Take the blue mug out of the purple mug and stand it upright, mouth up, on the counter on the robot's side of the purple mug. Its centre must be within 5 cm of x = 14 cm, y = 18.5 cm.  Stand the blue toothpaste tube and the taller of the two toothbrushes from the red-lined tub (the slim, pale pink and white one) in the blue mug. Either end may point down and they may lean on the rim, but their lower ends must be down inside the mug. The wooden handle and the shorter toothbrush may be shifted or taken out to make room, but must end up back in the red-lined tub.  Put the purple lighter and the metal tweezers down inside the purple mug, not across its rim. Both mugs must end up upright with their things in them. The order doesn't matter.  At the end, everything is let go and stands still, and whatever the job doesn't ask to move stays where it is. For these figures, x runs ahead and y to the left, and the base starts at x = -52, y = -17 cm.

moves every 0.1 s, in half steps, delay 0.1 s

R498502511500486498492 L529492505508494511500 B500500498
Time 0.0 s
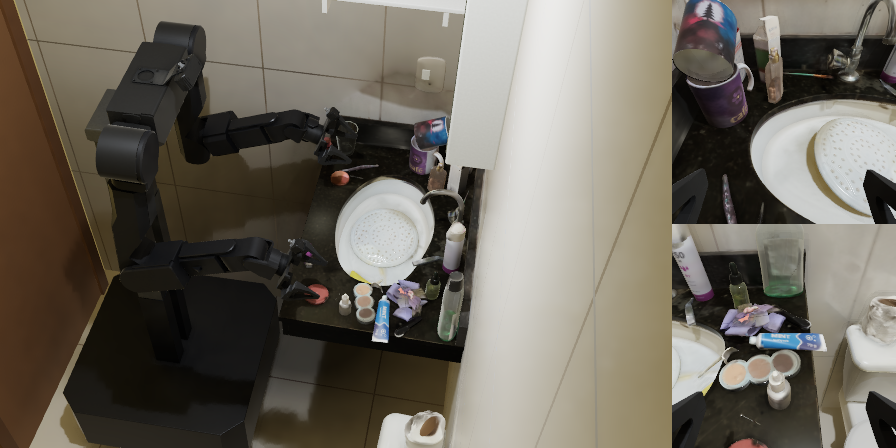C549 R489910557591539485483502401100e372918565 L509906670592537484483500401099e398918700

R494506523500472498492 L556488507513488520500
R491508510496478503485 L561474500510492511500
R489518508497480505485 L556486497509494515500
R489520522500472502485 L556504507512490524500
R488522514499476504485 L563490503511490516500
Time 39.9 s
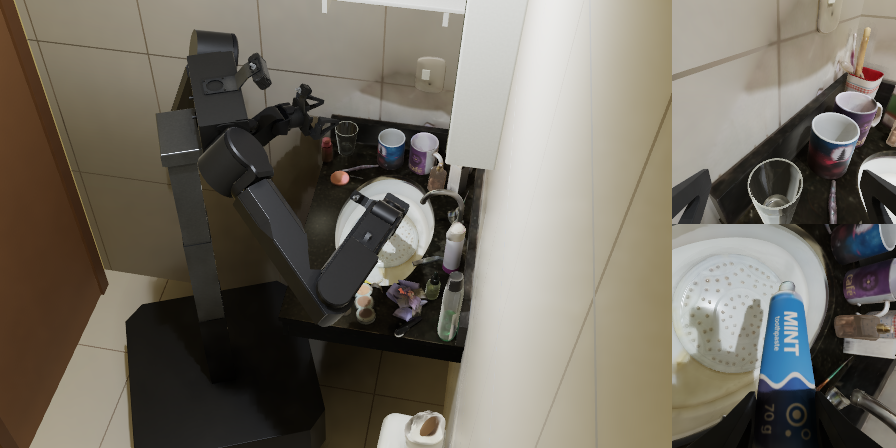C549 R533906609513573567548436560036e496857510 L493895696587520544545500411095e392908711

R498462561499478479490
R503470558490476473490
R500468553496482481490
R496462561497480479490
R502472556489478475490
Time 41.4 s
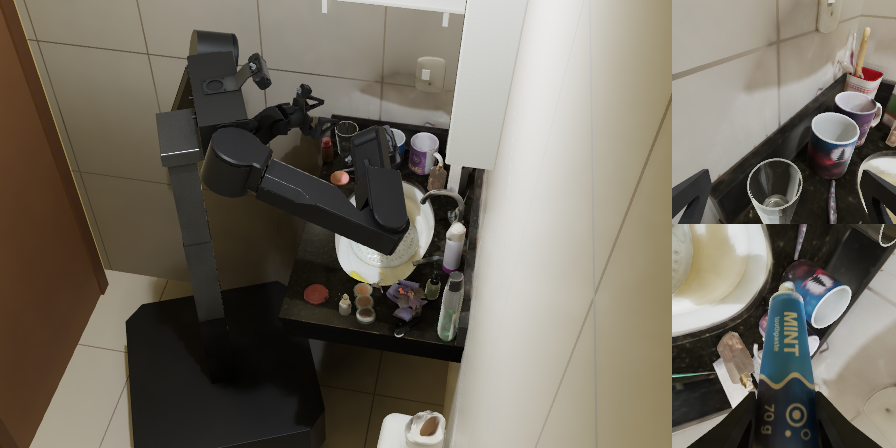C549 R533893655525575561466448578036e526845553 L493895696587520544545500411095e392908711

R511482560487476468490
R515482561487476468490
R512484562487476468490
R517486559487478466490
R515488559487478468490
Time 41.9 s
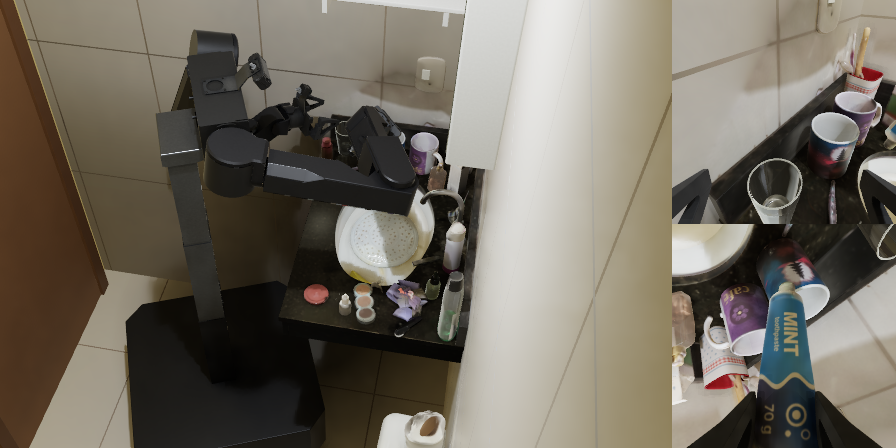C549 R533890671530573561437468571036e530834572 L493895696587520544545500411095e392908711

R517490533492488480490
R518490529494490480490
R518492529493488478490
R517492535491488477490
R515486522495492485490
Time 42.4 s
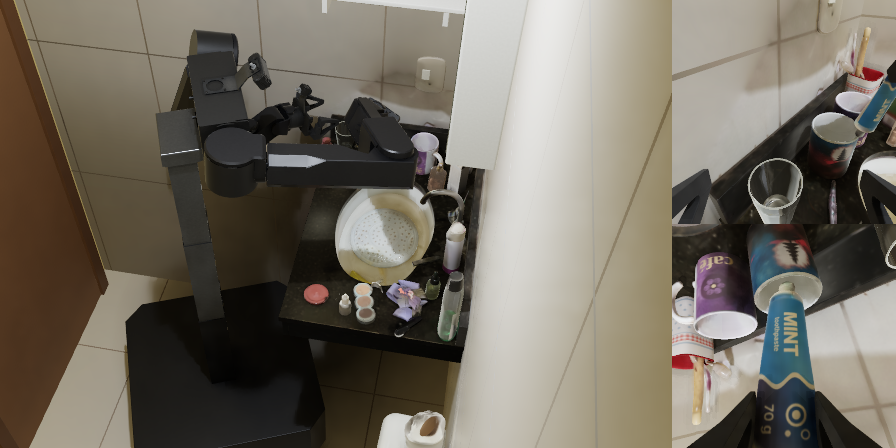C549 R532891682534572561423484561036e530827586 L493895696587520544545500411095e392908711

R520490513494496488490
R522490511495496487490
R518488519497494485490
R515488516497494487490
R518490510496496489490
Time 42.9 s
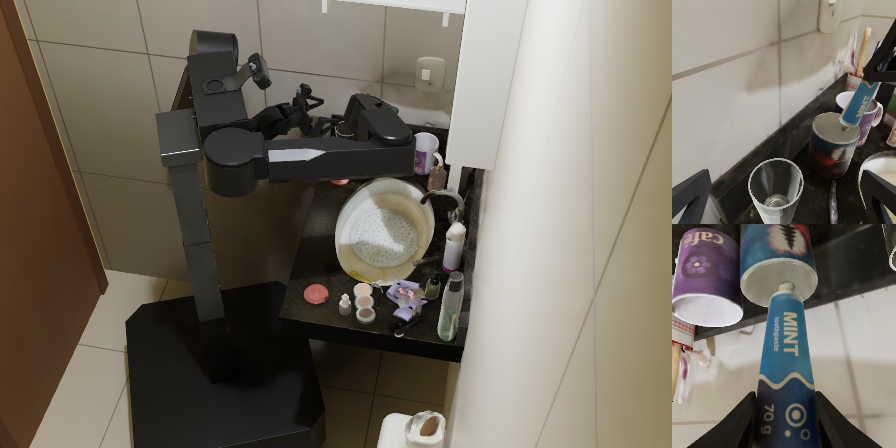C549 R532892687535570562417492556036e529824592 L493895697587520545546500411095e392908711

R518488512497496487490
R518488512497496487490
R514488509496498491490
R518484502497502493490
R518482500499502494490
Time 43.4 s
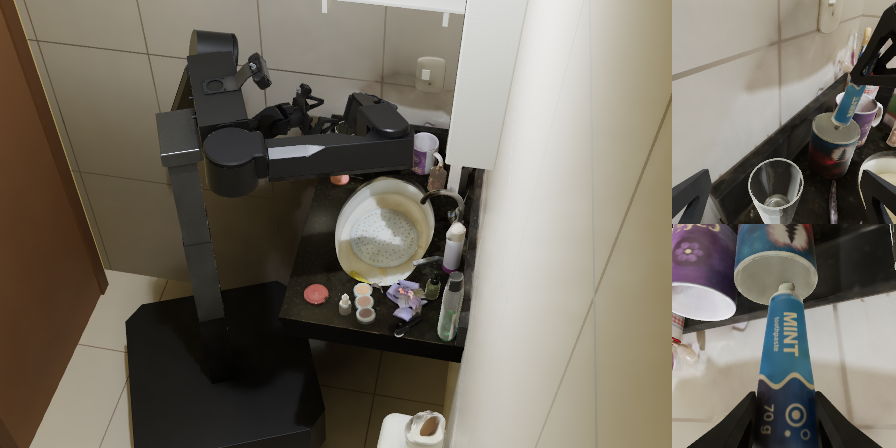C549 R532892690536570562415498552036e528823596 L493895697587520545546500411095e392908711

R517484498
R517486498
R517486498
R517484498
R513486499
R509494498
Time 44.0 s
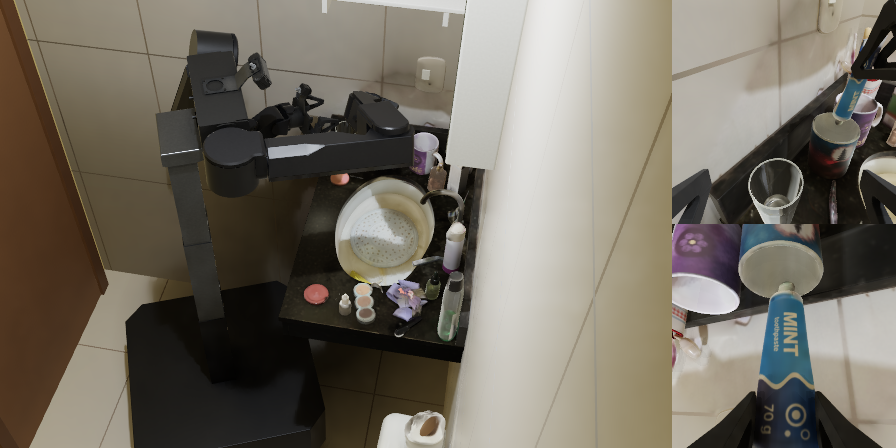C549 R533891691537569562415499552036e528822597 L493895697587520545546500411095e392908711

R505498497
R505500497
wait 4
R502528499498500501490
R500558498
R501560496
R486572499494500507490
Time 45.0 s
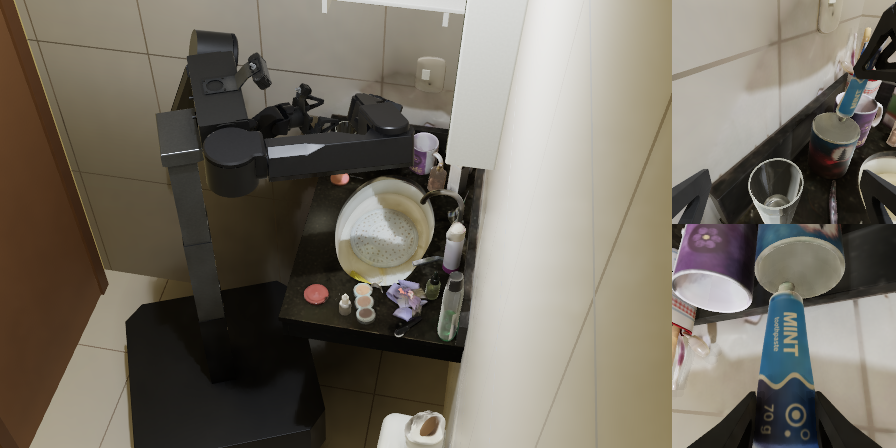C549 R537894690540569561415502553036e528823597 L493895697587520545546500411095e392908711

R485566505495498505490
R488562506497498505490
R487544503
R489536502
R488532506
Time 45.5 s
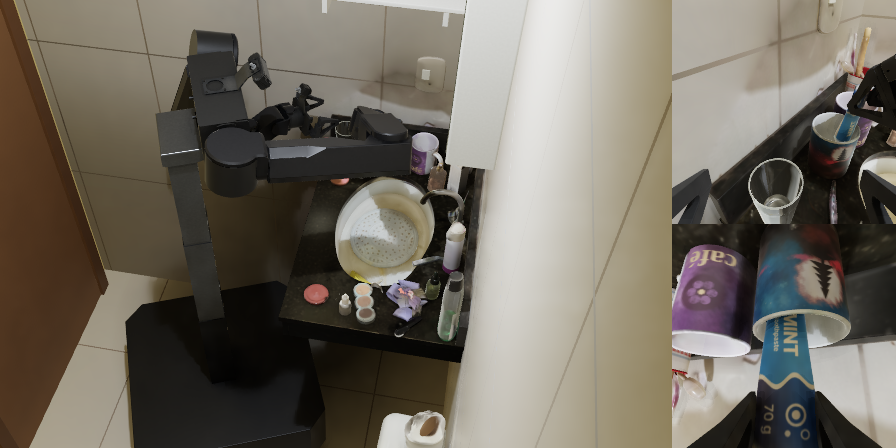C549 R537906689538571559415502553036e528830599 L493895697587520545546500411095e392908711

R485538505497498503490
R483536504
R484528507e498536501
R485528505e499538498
R481530502500502508490
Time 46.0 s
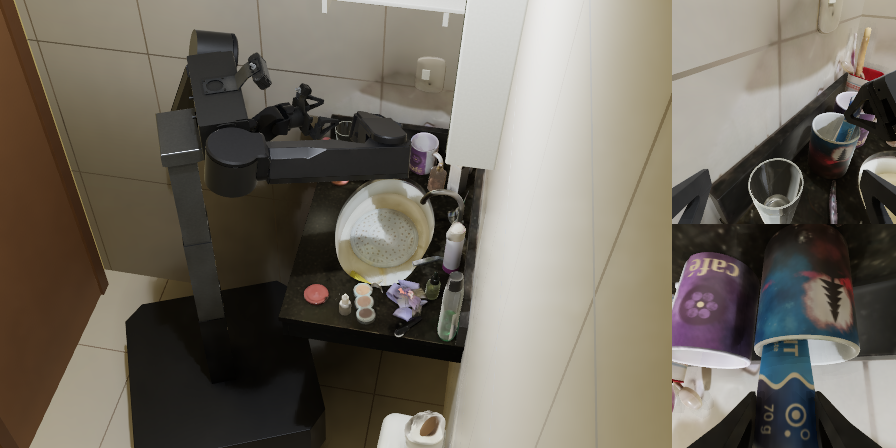C549 R537911689538571558414504552036e527834600 L493895697587520545546500411095e392908711

R490524500499502506490
R493518503
R489518502
R485514503
R485512505
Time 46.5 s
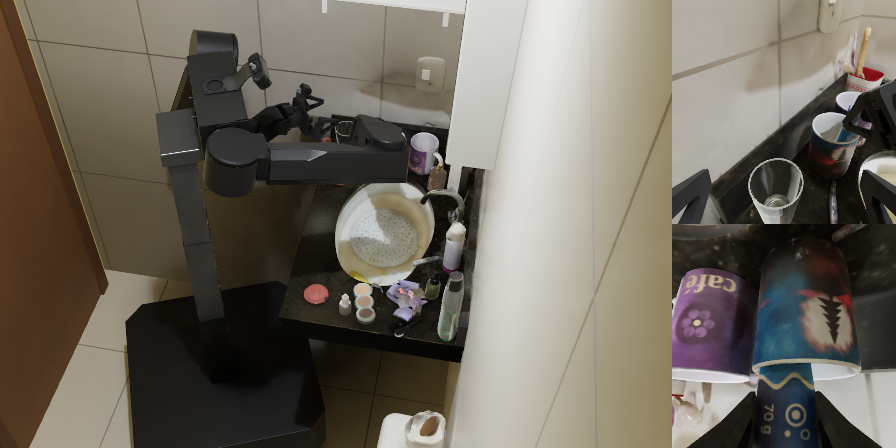C549 R537914689538572558415503553036e527837600 L493895697587520545546500411095e392908711

R485510505
R485510505
R485508505
R491504504
R495500503
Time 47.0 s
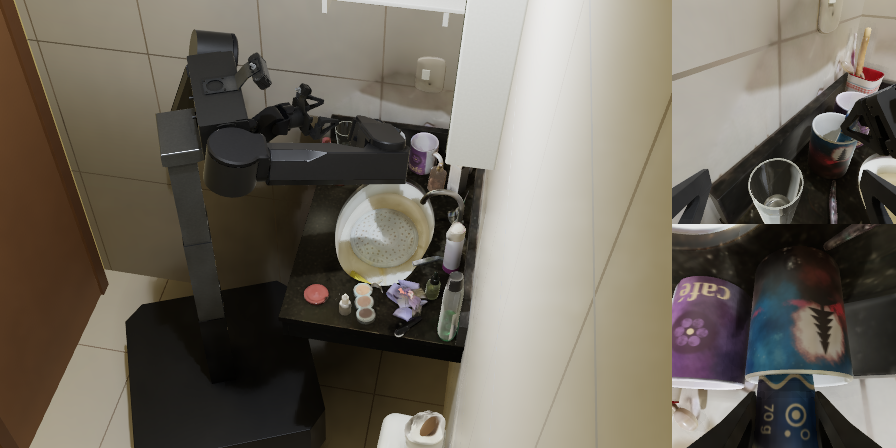C549 R536915689537573558415502553036e527838600 L493895697587520545546500411095e392908711

hold
hold
R498500500500500500516 L500500500500500500492
R498500500500500500516 L500500500502500500492
R498498500500500502512 L500500500502500500485
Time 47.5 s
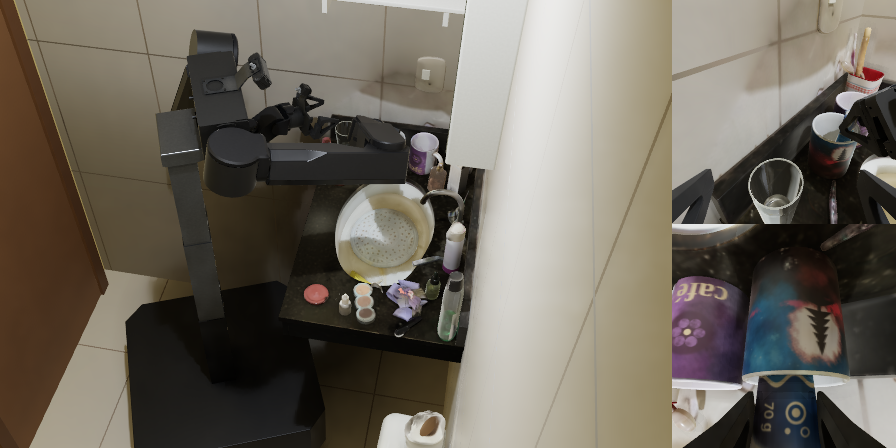C549 R536915690537573558415502552044e527838600 L493895697587520545546500411089e392908711

L500500500500500500485
R491472486 L500500500500500500485
R482448469 L500500500500500500485
R472432463e515462452 L500500500500500500485
R497444469e512470458 L500500498500500500485
